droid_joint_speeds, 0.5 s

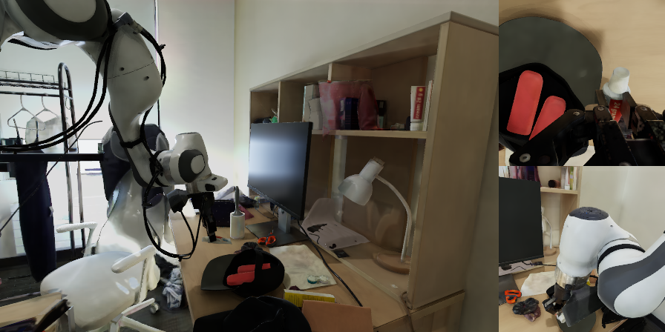R joints 11 20 10 -129 -24 160 53, 545 212 131, 21 -1 -98, 18 98 3, 20. Camera 225 -489 483, 55 82 -15, 83 -55 2

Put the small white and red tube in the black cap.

[-0.28, 0.22, -0.06, 0.28, 0.41, -0.36, 0.01, 1.00]
